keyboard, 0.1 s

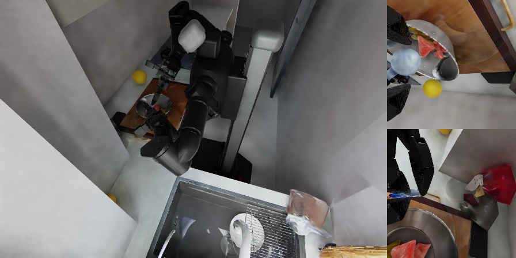R -241 752 791, -51 77 -39, -11 40 91, 5. L -255 792 767, -36 52 78, -54 -79 28, 62. Camera 1182, 0 78 62, 100 0 0

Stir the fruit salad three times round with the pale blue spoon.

R> x5
